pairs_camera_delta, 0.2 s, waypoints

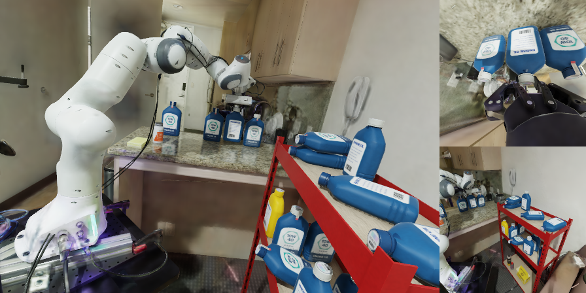R 102 -222 1287, 0 53 85, -98 -16 10, 41. Camera 342, 15 -95 -27

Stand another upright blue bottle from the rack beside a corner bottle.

position x=+4 y=+4 z=+15 rotation rx=+2.3 ry=+0.3 rz=+1.4 grip=-40
